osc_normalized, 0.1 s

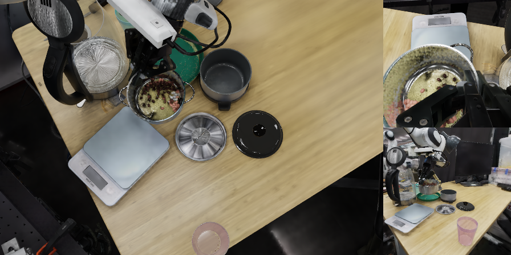R 517 -43 158, -64 1 -77, 7 100 -4, 9. Camera 339 -367 861, 24 22 -94, 68 -73 0

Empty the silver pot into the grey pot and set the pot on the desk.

[0.077, -0.002, 0.010, 0.010, -0.059, 0.096, 1.00]
